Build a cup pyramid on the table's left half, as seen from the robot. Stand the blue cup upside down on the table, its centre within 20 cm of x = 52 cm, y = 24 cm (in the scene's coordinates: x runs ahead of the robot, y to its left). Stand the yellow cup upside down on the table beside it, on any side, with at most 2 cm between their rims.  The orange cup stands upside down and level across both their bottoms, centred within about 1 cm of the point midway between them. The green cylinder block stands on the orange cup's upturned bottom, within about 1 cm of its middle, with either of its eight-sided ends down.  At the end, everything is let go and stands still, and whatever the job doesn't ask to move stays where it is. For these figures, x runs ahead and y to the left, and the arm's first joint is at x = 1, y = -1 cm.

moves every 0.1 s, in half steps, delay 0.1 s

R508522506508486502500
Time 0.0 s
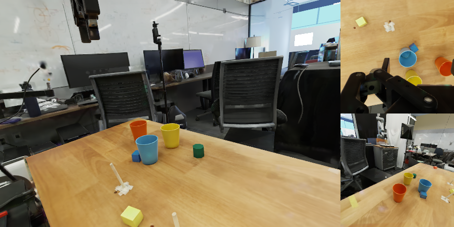C517 R452488363495600506443493582088e360417287

R518546509516472505500
R535582521532450507500
R547610526544434508500
R555630530552426504500
R557636532556422502500
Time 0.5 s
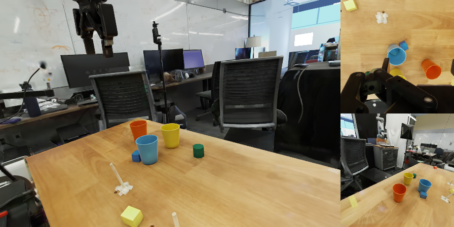C517 R458504366486596524420475554088e367417289

R559636536558422494500
R559628538558426490500
R549594530544446488500
R549590528544450486500
R539560527532464487500
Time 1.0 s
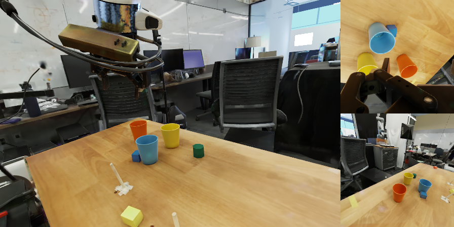C517 R464525370475586544407466512088e380417297

R549568530539458483500
R545550524531468485500
R553570528541460482500
R543554522532470487500
R551576524543460482500
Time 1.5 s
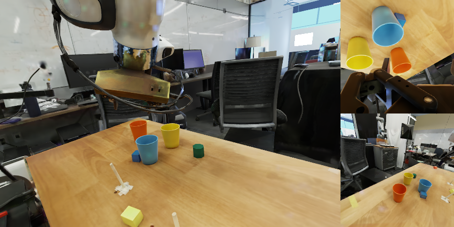C517 R469536374471578556404476484088e392421307

R553596532549456478500
R557618540559450474500
R546620544547462478500
R532612549533472485500
R522572543520484491500
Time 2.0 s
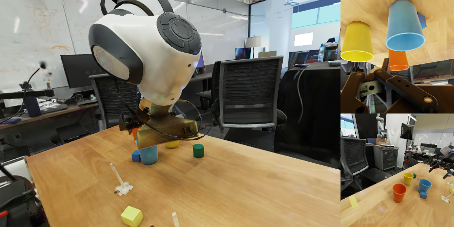C517 R474556378465565568409495458088e407430318

R517528535514490495500
R519496525510496496500
R519480515510498498500
R516480509508500498500
R512482508508500498500
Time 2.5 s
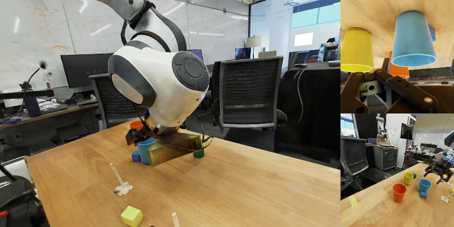C517 R475561382464563568411498454088e414435323

R510488506506500500500
R504492504
R500496504
hold
hold
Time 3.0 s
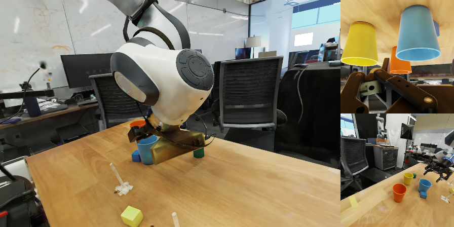C517 R476559382463561570411499454088e414436322

hold
hold
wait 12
R498528508
R497554520
R489576538
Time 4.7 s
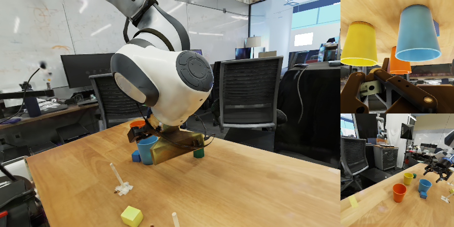C517 R475562383463561570411498455088e416438324

R484592557
R484580559
R486562557
R489536534498498494500
R491516514500500494500
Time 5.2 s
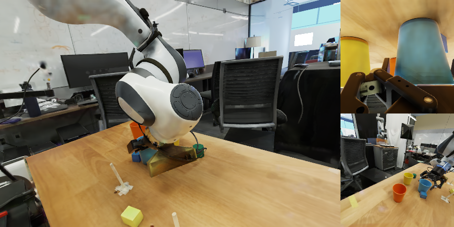C517 R470574392462560570411497454088e419442329

R498504502500500494500
R500500498500502494500
R500500498500502494460
R500500498500502494460
R498500498500500494460
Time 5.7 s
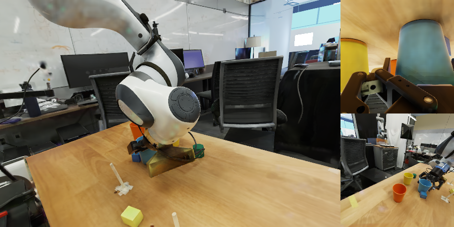C517 R470574392462560570411498454076e418443329

R498500498500500494460
R502484494490500492460
R506466490482502489460
R515458481459502483460
R517452473441502480490
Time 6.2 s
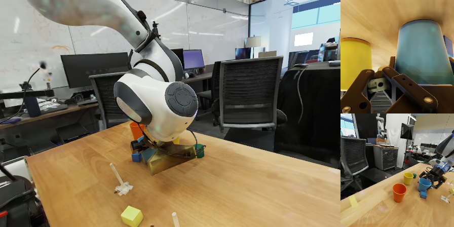C517 R472573391467567566411500455072e415440330

R519454471429504477490
R519458471425506475490
R521470467423508473490
R525482461423508473490
R529492459423510471490
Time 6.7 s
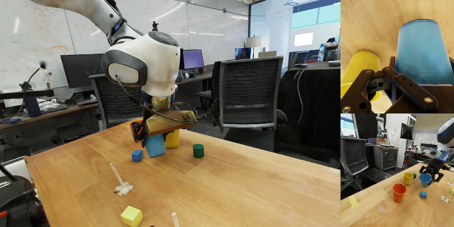C517 R478568387482594529410495457072e403434333

R534498457423510469490
R543502458423512467490
R551510460423512463490
R557524464423512463490
R559532464423510463490
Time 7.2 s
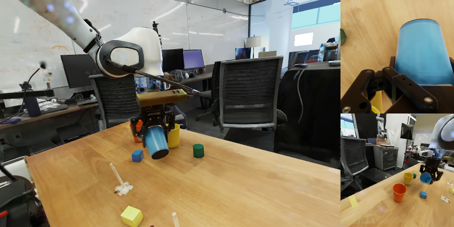C517 R481569380503598481407496464072e395438343

R555538468433510468490e488590605
R555536472443508472490e493590592
R549530476457508478490
R545522478467508481490
R537514483476506487490
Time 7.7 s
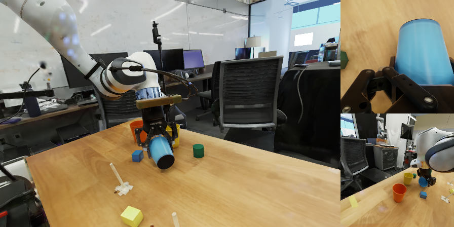C517 R485578377514590458406499466072e392447355

R529508485480506491490
R526502489484504493490
R522502489486504493490
R522500489488504492490
R520500489488504492490
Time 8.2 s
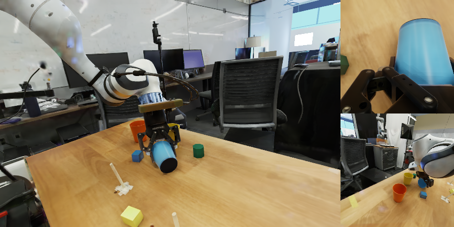C517 R486580376514588456406498467072e393451358

R520500487488504492516
R520500487490504492516
R520498487490504492516
R520498489490504492511
R516486493502504498500
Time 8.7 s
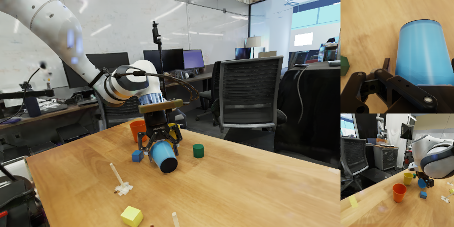C517 R487580376516588454406500467088e393451358

R506478500516504503500
R500474500540504513500
R496472504563504520500
R488472500581504525500
R482468499589502527500
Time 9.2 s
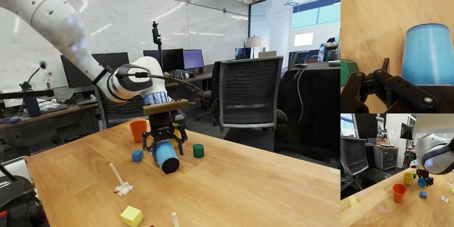C517 R491581376510595470404501470088e398448352

R478466499591502527500
R476466501591500523500
R478470505589500521500
R482474507587500517500
R486480509583500515500
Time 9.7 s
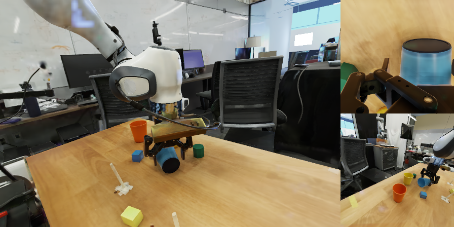C517 R490581374491596528403498475088e413440331

R486484511579500515500e561498404
R489486516567498514500e553508422
R495490520556498510500
R499492524538498505500
R503490528524498499500
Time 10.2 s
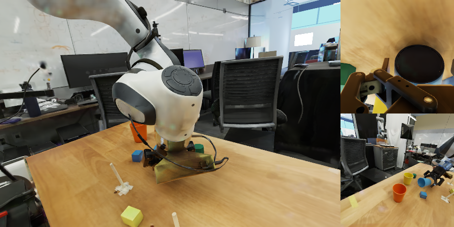C517 R488582373482580558403496476088e422441320

R505488528514498495500
R503482528510498494500
R505480522508498494500
R507482516508498494500
R504484508506498496500
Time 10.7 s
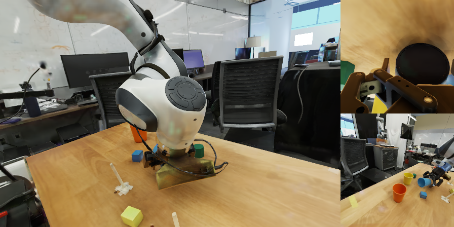C517 R488582376482577561403498475088e424442319

R502488502
R500490500
R498490498
R496492500
R496494500
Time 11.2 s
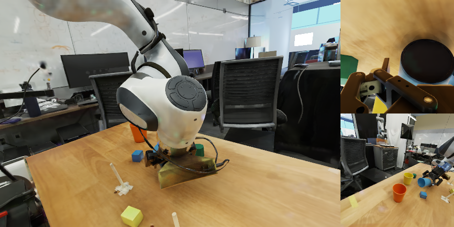C517 R489581376483577562403500474088e424442318

R496496500
R494498498
R494500496
R494500496
R494502496
R496500496
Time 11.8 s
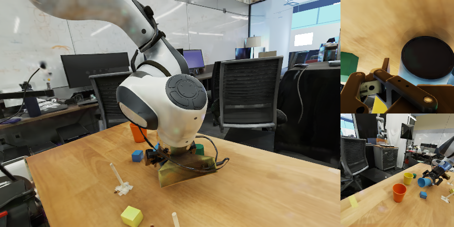C517 R489581377483576562403500474088e424442318

hold
hold
hold
hold
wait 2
R500502500500500500460
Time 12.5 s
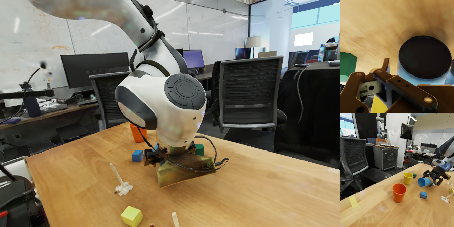C517 R488580376483576562403500474088e423441318

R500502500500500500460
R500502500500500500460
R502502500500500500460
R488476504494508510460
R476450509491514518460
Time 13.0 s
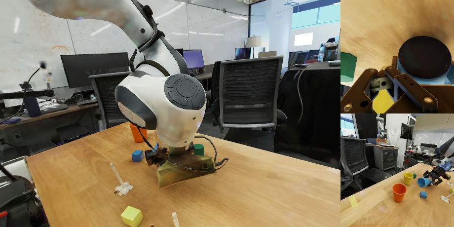C517 R488580377483576562403498476066e421439318

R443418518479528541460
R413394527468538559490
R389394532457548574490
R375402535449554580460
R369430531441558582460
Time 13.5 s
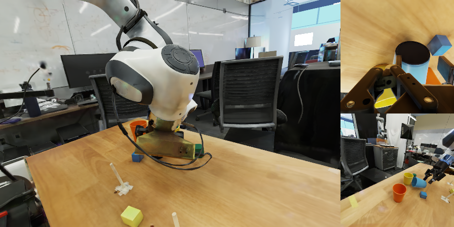C517 R475564383469577555407462501048e414434318

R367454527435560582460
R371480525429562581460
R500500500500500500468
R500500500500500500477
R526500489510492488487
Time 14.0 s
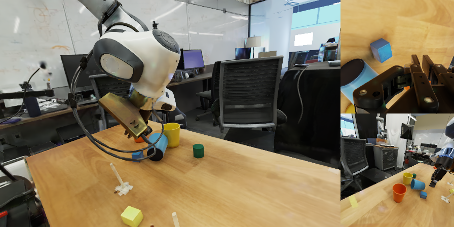C517 R457558389453576545431437535003e406429319

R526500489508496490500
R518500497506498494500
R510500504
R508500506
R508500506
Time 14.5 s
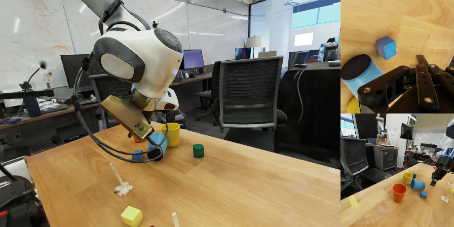C517 R459558387454576546428438531000e406429319

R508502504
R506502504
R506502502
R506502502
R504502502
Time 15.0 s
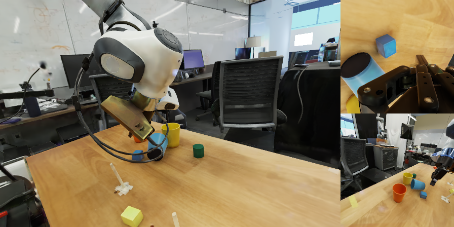C517 R459558387455576547428438531000e406429319

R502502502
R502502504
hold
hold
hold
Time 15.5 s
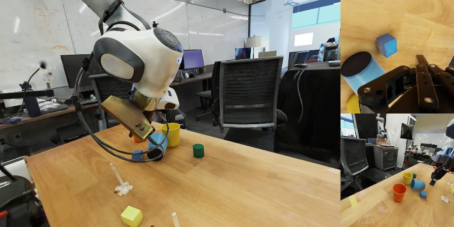C517 R460558387455576547427439531000e406429319

hold
hold
R512492502505496484540
R522482501513492466540
R538478503522486439540
R544474500527480419540
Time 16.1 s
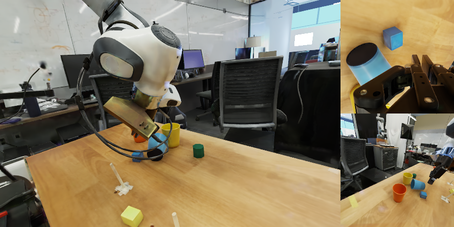C517 R467557389469580551415452524025e404428319

R554488496527476409540
R560504492523474405540
R552530494513478425540
R544550498506482444540
R526544499501486466531
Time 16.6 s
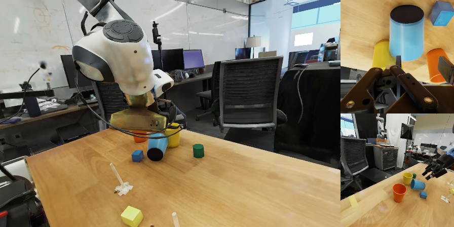C517 R478558390502580560401494511066e401426318

R516534501499490482522
R510520504500494492512
R510508506
R510504506
R508504504
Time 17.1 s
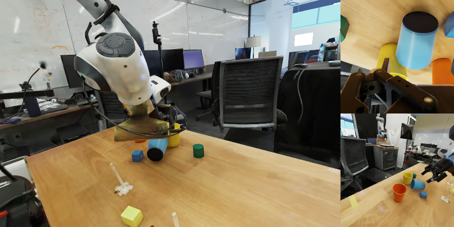C517 R479562390505580560400501507088e403428320

R506504502
R504506502
R502504500
hold
hold
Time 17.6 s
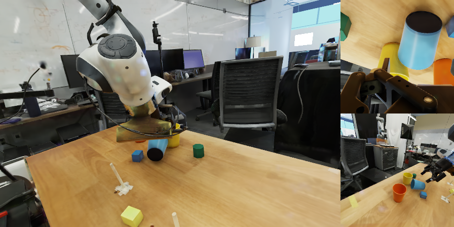C517 R480562390505580560400502506088e404428320

hold
hold
R497524516498502502500
R493548532496504504500
R494578546494504504500
R494600554494504504500
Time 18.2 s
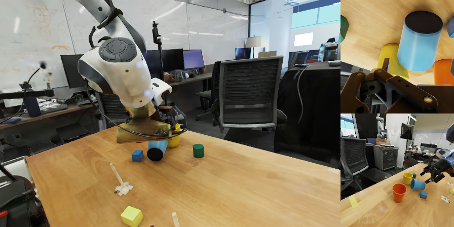C517 R479566393505580560400501508088e406431322

R500596548
R503584540
R509554524
R513526514
R510506508
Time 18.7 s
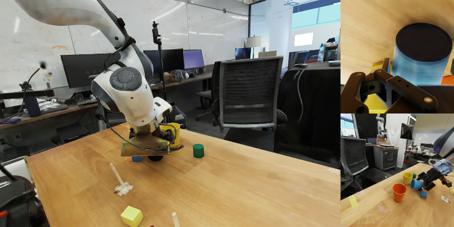C517 R478580399504581558400498509088e413438329

R508496504
R504494502500500498460
R502496502500498498460
R500498500500498498460
R500498500498500498460
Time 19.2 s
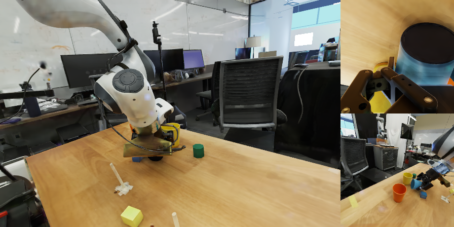C517 R479580400505581559400499509071e413439330

R492470492500502502460
R485442485500504504460
R454402494503516518460
R420370503503526532490
R384368514506542556490
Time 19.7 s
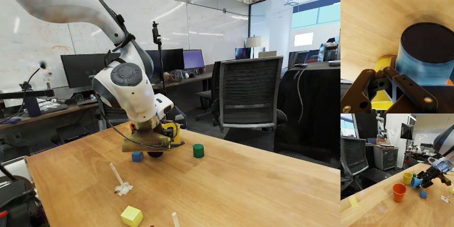C517 R479573401506581559401495516071e409435328

R359380523509552574490
R355416521507564590490
R360450513504570598490
R370476511498572604490
R376490512494572608490
